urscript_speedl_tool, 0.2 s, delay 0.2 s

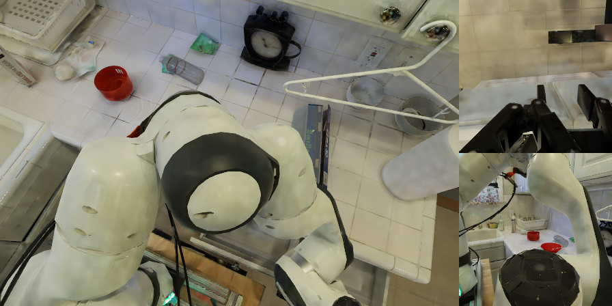R 187 854 -121, -6 100 -6, -90 -3 43, 40. Camera 811, 0 93 38, 100 0 0

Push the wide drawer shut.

speedl(in_tool([-0.040, -0.008, 0.049, -0.01, -0.15, -0.04]), a=5)
rq_move(140)
